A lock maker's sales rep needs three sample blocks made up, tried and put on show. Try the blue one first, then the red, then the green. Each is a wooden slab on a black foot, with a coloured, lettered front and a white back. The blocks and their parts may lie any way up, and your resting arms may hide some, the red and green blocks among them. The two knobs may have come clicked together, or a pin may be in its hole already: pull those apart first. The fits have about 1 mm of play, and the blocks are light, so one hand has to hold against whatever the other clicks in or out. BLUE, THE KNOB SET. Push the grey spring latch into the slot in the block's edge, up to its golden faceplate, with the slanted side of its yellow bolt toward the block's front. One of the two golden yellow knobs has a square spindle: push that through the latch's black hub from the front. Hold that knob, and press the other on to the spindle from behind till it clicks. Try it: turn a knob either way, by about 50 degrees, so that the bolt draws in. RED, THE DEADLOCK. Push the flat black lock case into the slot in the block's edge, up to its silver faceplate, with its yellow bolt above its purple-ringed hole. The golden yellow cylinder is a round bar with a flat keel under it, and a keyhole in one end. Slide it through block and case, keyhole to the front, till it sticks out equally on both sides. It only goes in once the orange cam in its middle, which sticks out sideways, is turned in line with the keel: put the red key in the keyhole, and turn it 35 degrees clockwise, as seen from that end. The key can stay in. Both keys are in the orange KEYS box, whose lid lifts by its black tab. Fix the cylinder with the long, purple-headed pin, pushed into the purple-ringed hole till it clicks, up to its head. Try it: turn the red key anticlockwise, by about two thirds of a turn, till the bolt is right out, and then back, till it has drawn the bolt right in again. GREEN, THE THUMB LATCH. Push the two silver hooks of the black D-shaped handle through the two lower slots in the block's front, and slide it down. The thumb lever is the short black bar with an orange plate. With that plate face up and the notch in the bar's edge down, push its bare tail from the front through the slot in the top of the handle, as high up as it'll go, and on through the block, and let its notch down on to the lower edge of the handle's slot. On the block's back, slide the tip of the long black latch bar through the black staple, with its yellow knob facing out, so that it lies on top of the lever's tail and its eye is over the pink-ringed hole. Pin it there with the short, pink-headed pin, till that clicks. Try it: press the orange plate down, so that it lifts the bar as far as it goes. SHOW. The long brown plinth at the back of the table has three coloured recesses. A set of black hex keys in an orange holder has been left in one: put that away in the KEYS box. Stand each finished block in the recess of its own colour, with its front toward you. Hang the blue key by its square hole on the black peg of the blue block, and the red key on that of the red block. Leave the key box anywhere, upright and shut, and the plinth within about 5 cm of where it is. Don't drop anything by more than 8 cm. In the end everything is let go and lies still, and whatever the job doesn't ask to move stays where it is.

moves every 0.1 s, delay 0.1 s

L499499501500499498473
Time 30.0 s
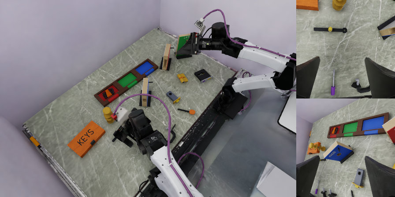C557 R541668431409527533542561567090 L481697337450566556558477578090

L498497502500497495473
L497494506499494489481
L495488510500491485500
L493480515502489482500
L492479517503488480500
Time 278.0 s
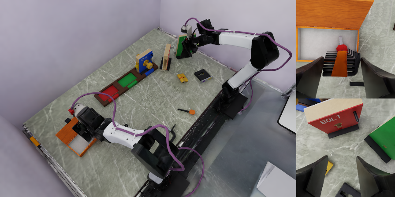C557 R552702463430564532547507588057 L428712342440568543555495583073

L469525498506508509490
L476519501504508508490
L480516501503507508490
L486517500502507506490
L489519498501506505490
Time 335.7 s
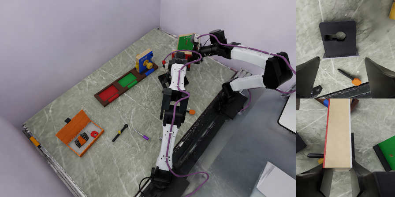C557 R557698446414545523519488597030 L537721405492596528591495541090

L496507499498499505500
L497507499499499505500
L498504499499500503500
hold
hold
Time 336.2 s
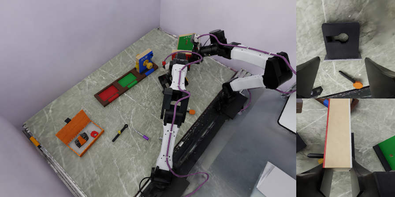C557 R557698446414545523519488597030 L536723405488596527591500542090

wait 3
L500503500
L500506500500499500500
L500513500
L500518500500498500500
L501521500499497500500
L500522499499497500500
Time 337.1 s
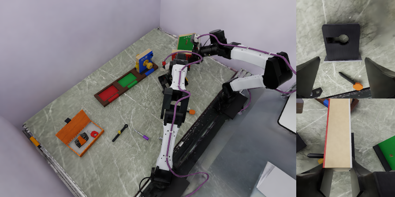C557 R557698446414545523519488597030 L536724405487595527591501542090

L501521499
L501518498
L501515499500498500500
L501514499
L501514499
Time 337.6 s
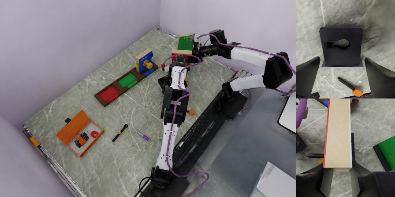C557 R557698446414545523519488597030 L536728406486596526590501544090

L501514497499498500500
L501513496
L500512496
L500510496
L501509496
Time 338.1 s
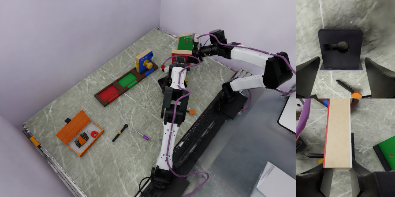C557 R557698446414545523519488597030 L536730406486595526589501546090

L500509496
L500509496
L500508496
L501505498
hold
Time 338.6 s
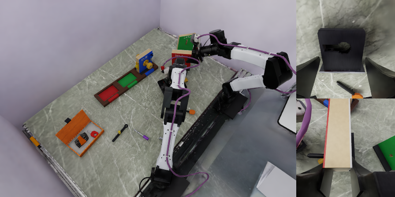C557 R556698446414545523519488597030 L536732405486596525589501546090

hold
hold
hold
hold
L499500499500500500460
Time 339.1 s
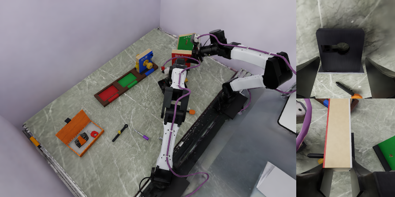C557 R556698446414545523519488597030 L536732405486596525589501546090

L499500499500500500460
L499499500500500500460
L499499500500500500460
L499499500500500500460
L499499500500500500460
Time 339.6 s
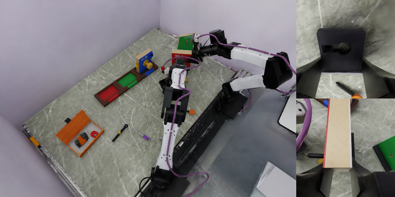C557 R556698446414545523519488597030 L536732405486596525589501546074

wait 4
L500496499
L500493499
L495484497499501498490
L490474494498502497490
R498501497501497500490 L482467485496504493490
R496501493501495500490 L474459478496507488490
R495502492501494500490 L474458478497507488490
R491503486502490500490 L476456475499510485490
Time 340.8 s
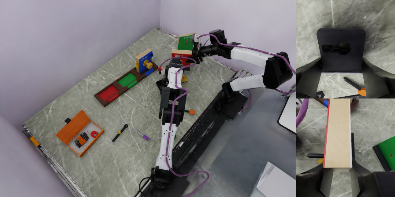C557 R556698446414545522519488597030 L531730401490598519589500545074

R488504480503486499490 L482459473501512483490
R486505477503484499490 L487466469500514482490
R486506474503482499490 L488466466502514480490
R487507471504481499490 L486465467504514479490
R488507472503482499490 L490466470505513480490
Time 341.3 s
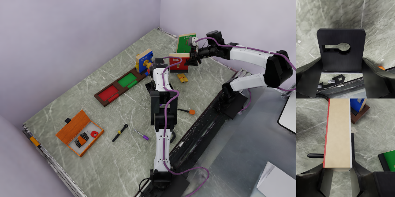C557 R552699440411545512505484599030 L520722390507599515591487539074

R488507468503480499490 L492464471509514479490
R489509466503479498490 L495463469511514478490
R492510469502481498490 L500468471510513480490
R493510466502480499490 L499465471514512479490
R493509463502478499490 L501464470516513478490
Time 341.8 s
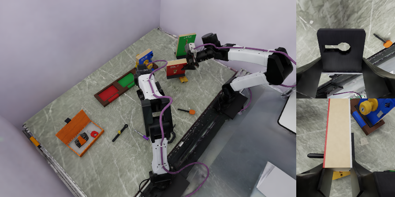C557 R547699431411544495483478596030 L512715377528594518590468531074

R495509467502481499490 L505469474515512481490
R496510462501479499490 L506468475517511480490
R497510460502478499490 L510469473519512479490
R497510454502474500490 L519476468518514476490
R498511450502472500490 L524480467517516475490
